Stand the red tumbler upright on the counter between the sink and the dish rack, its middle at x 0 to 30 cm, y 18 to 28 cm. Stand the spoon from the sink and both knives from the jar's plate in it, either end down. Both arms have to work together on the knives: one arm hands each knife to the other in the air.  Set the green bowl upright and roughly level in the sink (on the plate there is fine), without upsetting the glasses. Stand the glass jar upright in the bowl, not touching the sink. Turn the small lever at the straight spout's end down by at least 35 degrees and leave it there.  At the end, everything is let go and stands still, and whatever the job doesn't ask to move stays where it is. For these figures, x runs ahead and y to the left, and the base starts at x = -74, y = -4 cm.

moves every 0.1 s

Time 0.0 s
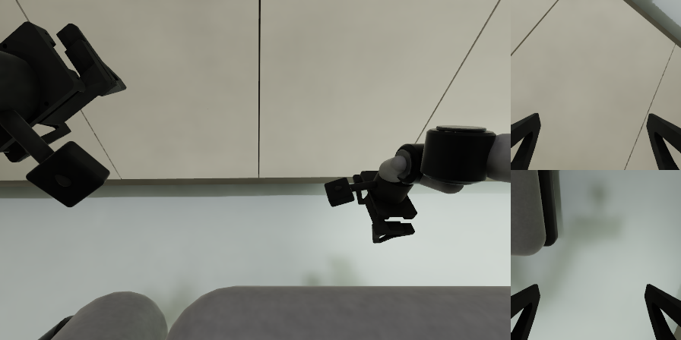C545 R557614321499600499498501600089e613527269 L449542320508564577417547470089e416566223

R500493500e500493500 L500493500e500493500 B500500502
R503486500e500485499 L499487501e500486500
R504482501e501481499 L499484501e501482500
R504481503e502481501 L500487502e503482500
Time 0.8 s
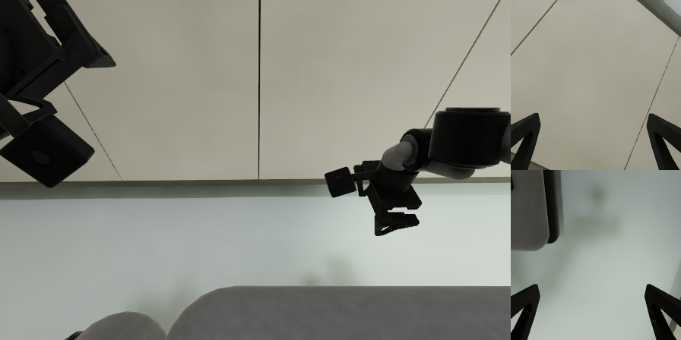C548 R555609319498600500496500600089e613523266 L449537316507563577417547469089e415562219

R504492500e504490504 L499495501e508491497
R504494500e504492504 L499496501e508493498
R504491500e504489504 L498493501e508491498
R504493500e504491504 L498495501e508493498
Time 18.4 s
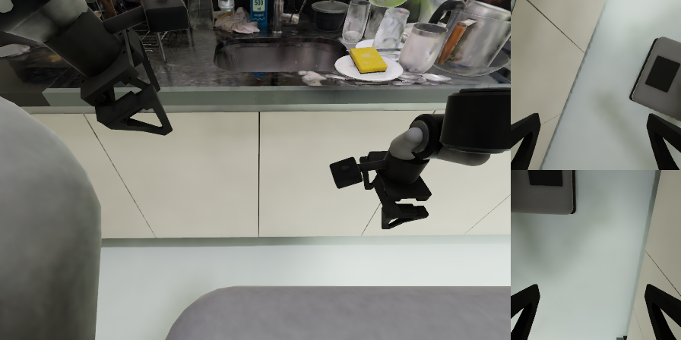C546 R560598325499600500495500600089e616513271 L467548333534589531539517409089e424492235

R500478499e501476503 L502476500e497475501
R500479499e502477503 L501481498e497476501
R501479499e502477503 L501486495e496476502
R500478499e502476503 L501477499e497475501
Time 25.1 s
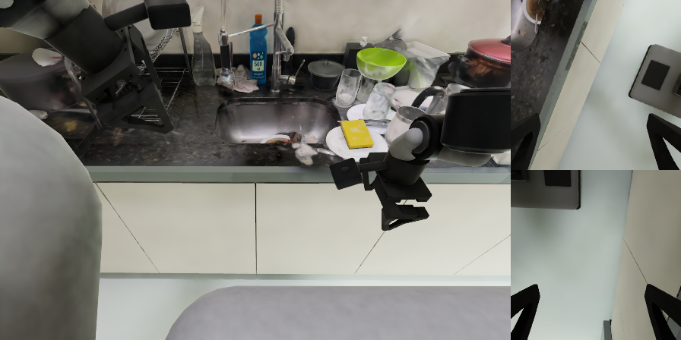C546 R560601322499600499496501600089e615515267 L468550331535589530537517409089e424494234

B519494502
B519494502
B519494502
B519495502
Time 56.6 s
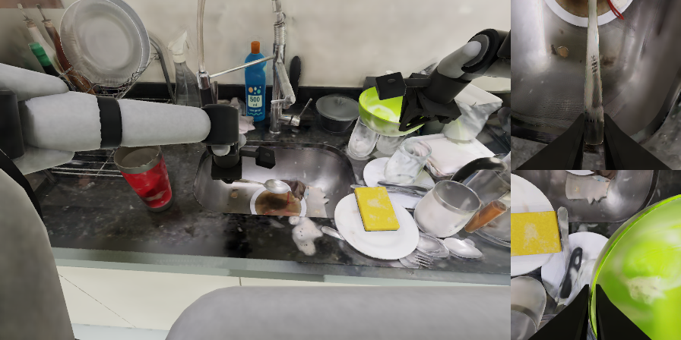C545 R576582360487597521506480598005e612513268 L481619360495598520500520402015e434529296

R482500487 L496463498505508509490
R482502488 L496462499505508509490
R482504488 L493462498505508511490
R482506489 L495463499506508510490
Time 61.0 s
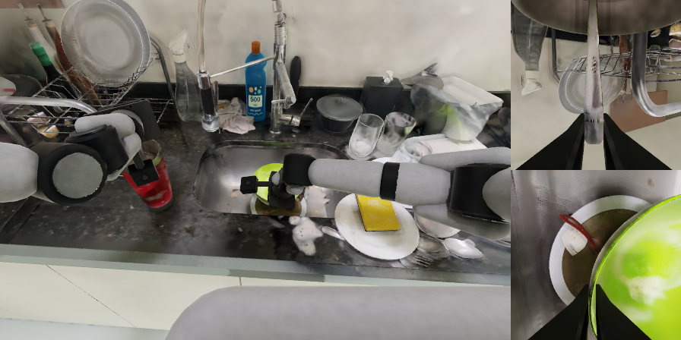C545 R512650361488597521508480598005e575563302 L435571358459535584410501456015e421501253

R495508499 L501518499
R496507500 L500517500e493512509
R496507499 L500520499e492514508
R496506498 L498518498
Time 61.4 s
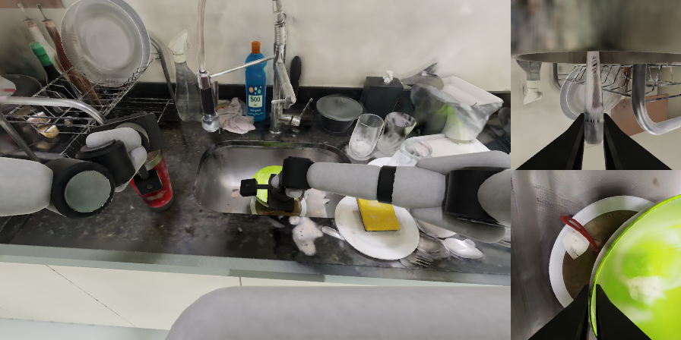C545 R512652361488597521508480598005e574564302 L435577358459536584410500456015e419505256

R496505499 L500515498
R496504500 L501509500
R497504499 L500508500
R497504499 L500508500
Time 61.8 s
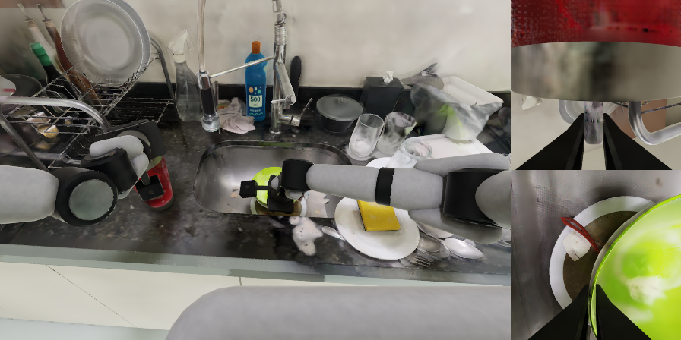C545 R512653361488597521507480598005e574565302 L434580357459536584410500456015e419506258

R497504499 L500508500e496508503
R497504499 L501508500e495508502
R496503499 L499508499
R496502500 L500508498
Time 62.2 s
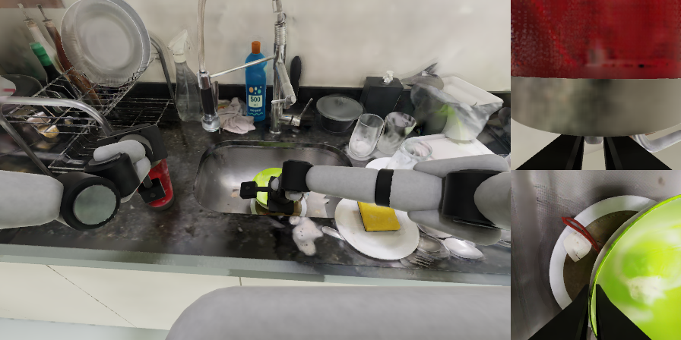C545 R512654361488597521507480598005e573565302 L434582358459536584410500456015e418508259

R496502499 L501503500
R496501499
R496501499
R498501499
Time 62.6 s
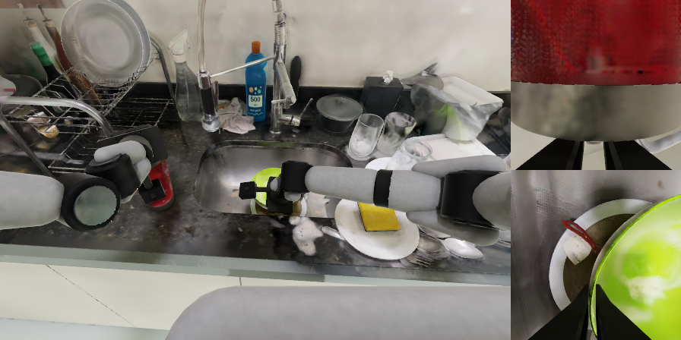C545 R511654361487597522507479598005e573565302 L434583358459536584410500456015e418508259

hold
hold
hold
hold
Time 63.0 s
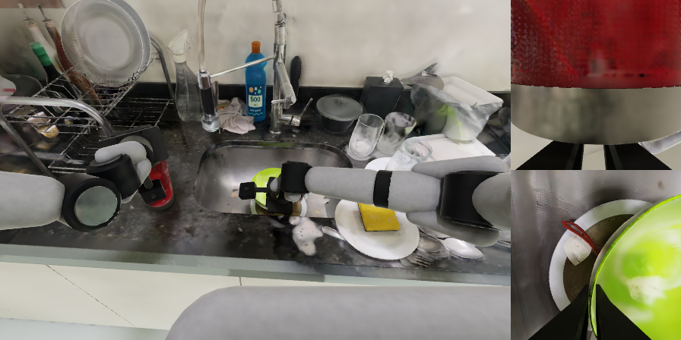C545 R511655361487597522507479597005e573566302 L434583358459536584410500456015e418509259

R500499500500500500526 L500500499500501500526
R500499500500500500526 L500500499500501500526
R500499500500500500520 L500500499500500500522
L500500499500500500505
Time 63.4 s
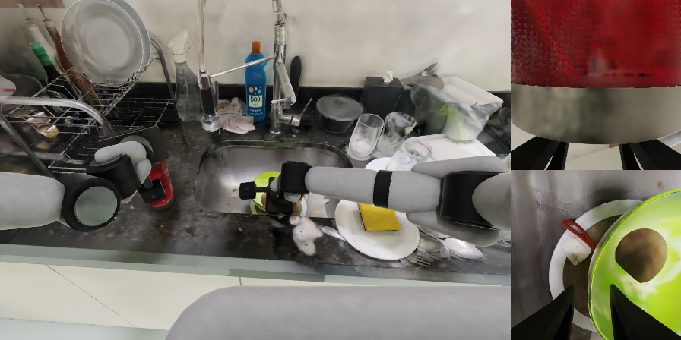C545 R511655361487597522507479597029e573565302 L435583358459536584410500457039e418509259

hold
hold
hold
R502478500 L506484487
R505457500 L513469474
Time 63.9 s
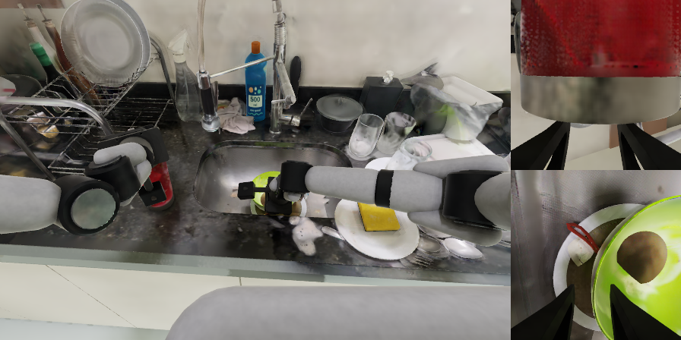C545 R510651359486597521506479598029e575564302 L437581354460537584410500457039e417508256

R509451500 L521466480501505500495
R520458504501503499500 L521471494502508501495
R520469499499504500500 L521482497500509501500
R521471496499505501500 L525486498500511500492
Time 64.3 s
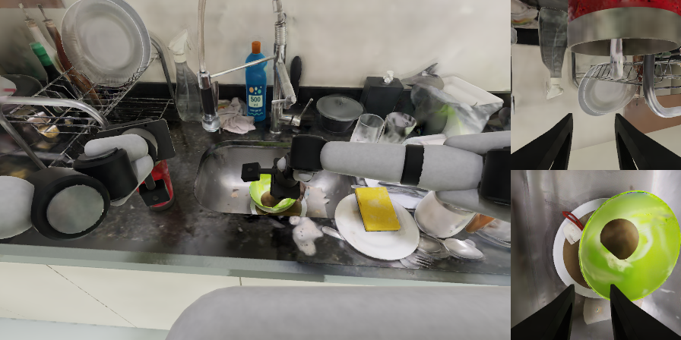C545 R514635359485596523508478597029e582555302 L445572350469537588406499467033e418504246

R524470495498506502500 L527487502500512500492
R526471497499506501500 L527489502500512500500
R528469499500507501500 L528488503500513500492
R526470495499507502500 L529487503500513500492
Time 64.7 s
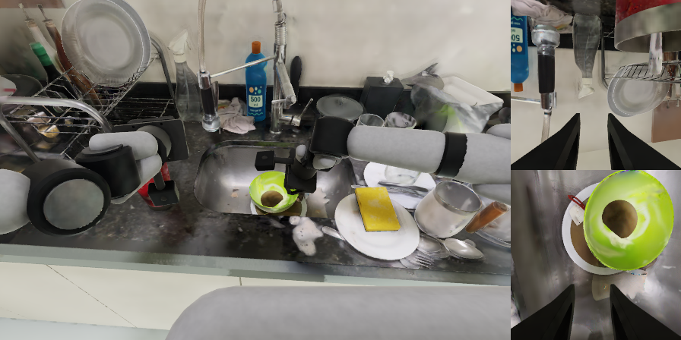C545 R522624356484596521516481597029e591549298 L456571350484539591401499483020e418503245

R525471497500506502500 L528486504500512500500
R527471498500506501500 L531485504500513500493
R528470497499507501500 L532487504500514500493
R527472498500507501500 L532487504500514500500
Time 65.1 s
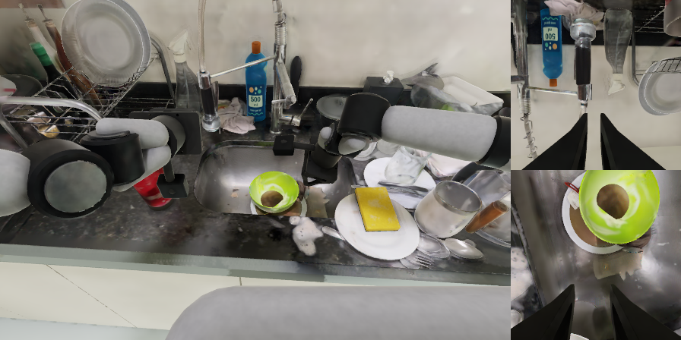C545 R531613355482596522524483595029e599543293 L466567351500540592400498501010e419502245

R529474499500507502506 L533489506500513500500
R531476499499508503506 L534489509500513500500
R531478500499508502500 L531491509500512500500
R532482500499507502512 L527495512499510500490
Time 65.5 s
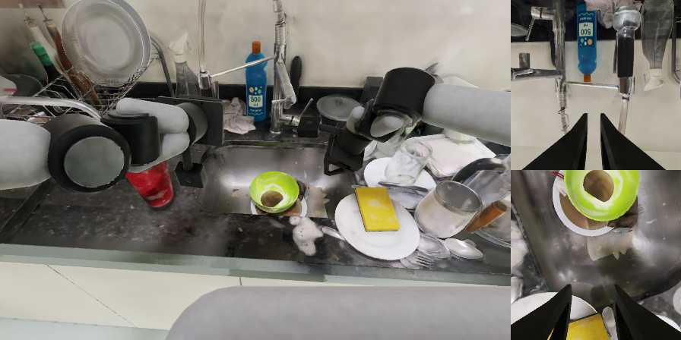C545 R542604355482595523534484593037e606537286 L479564354516540590402499518006e420501251

R533483501498508503512 L528498514499510500490
R534483503499508503508 L528497515499510500500
R533485502499508503513 L527503515498509500500
R533487501498508503512 L528503520499508500500
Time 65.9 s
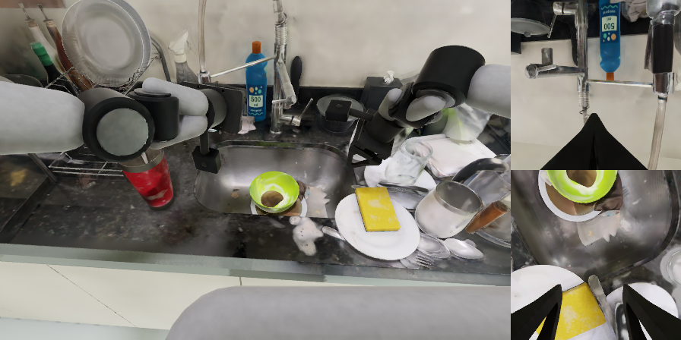C545 R555598357481595525545485588054e611531280 L489562360527539588405498530000e422501261

R534488502498508503507 L528505520498507500500
R533488502498508504513 L529505520498507499500
R536488503498509504513 L530505522498508499500
R536487503498509503508 L531505523498508500500
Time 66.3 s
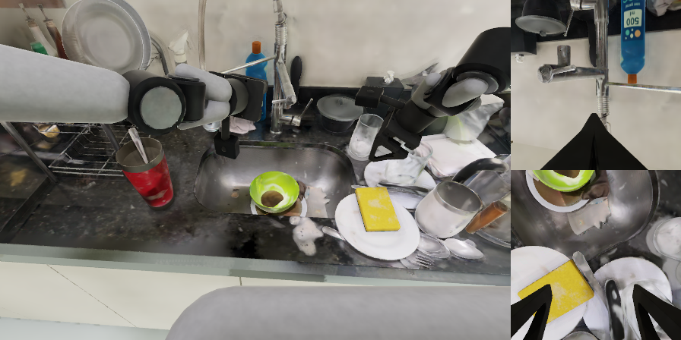C545 R566593358478594526553489584068e614526274 L498563368534540585408499538000e425503272

R536487503498509503513 L530505522498508500500
R536487504498509504512 L530505521499508499500
R538486505499509504507 L528505521499507499500
R527489503499507503500 L521504513498505500500
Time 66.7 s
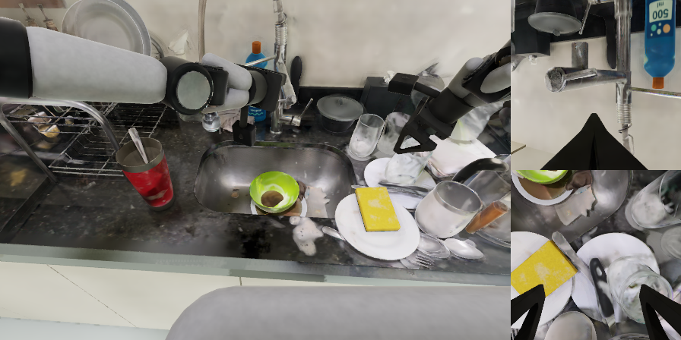C545 R581589360477594527564493576080e615522269 L509565378543541580412499548000e431507283

R526493503499507503510 L512501505
R527495505498507504510 L505500500
R529495506499507503506
R517497502499504502500
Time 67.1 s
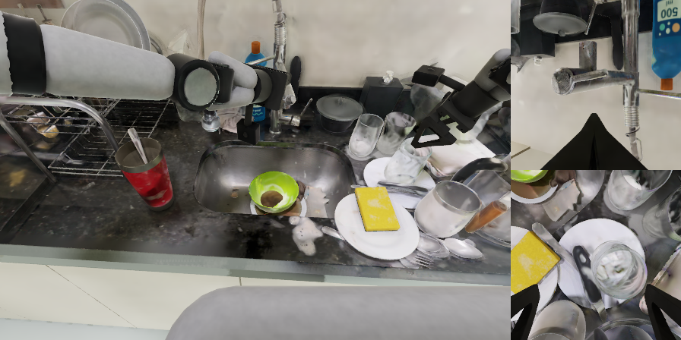C545 R591587362476593528571497571089e616521268 L511565379544542580413499549000e432507285

R511502502499502502500
R511504503499502502500
R513505504499503501500
R509504503
